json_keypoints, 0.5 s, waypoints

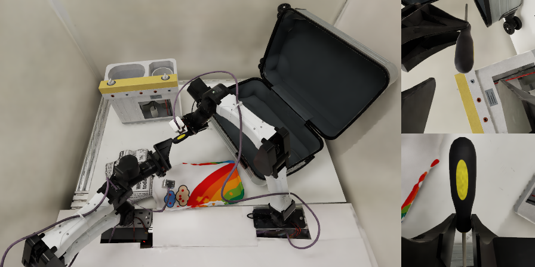R 300 44 201, -16 58 -80, 76 59 27, 19. L 229 128 208, 63 -76 -19, 10 32 -94, 75. Camera -174 -17 949, 53 2 -85, 1 -100 -2
{"right": {"points": [319.3, -25.0, 296.8, 284.9, 33.1, 195.6, 314.5, 55.9, 206.1]}, "left": {"points": [154.4, 218.9, 231.7, 234.1, 143.6, 163.4, 224.8, 112.8, 253.3]}}

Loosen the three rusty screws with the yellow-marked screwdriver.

{"right": {"points": [318.9, -25.1, 295.6, 292.7, 38.1, 196.6, 308.1, 49.7, 202.0]}, "left": {"points": [185.9, 177.8, 226.5, 267.9, 104.3, 160.9, 259.0, 74.2, 245.3]}}
